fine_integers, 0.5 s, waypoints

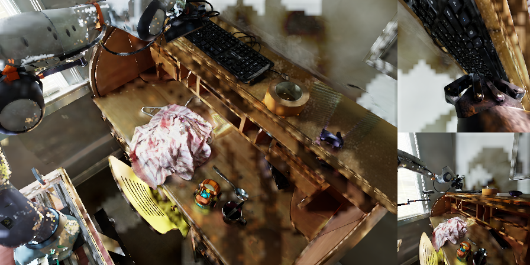R 809 186 466, 70 12 -71, -62 60 -51, 0. Camera 293 -465 978, 35 44 -83, 79 -62 0
80922,18559,46556,-11099,21048,-3037,41

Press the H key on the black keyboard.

81020,18618,46491,-11090,21057,-3002,0
